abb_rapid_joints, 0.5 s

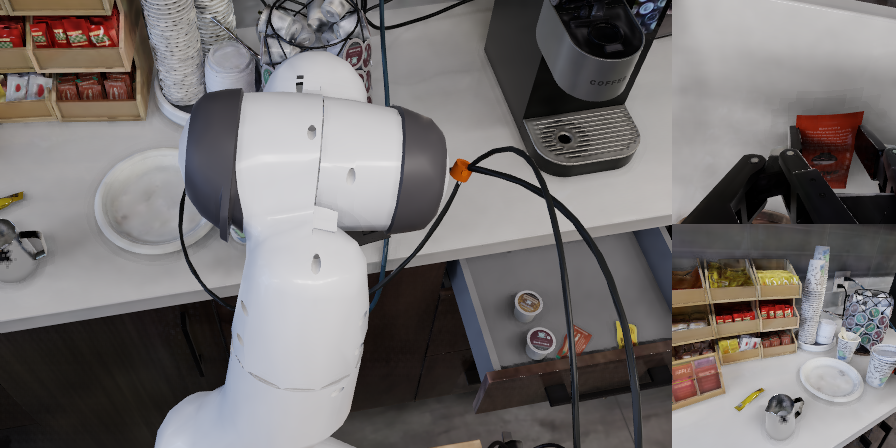R joints -31 20 23 -145 30 181 -53, 505 -90 29, 30 6 -95, -21 98 0, 44. Camera -212 -27 1107, 55 -8 -83, -14 -99 0
MoveAbsJ [-30.9,19.6,22.6,-145.1,29.9,181.1,-53.1], vmax, fine, tool0;
g_MoveTo 44.4;

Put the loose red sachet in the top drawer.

MoveAbsJ [-30.4,9.3,21.7,-148.4,28.9,173.8,-50.2], vmax, fine, tool0;
g_MoveTo 3.8;
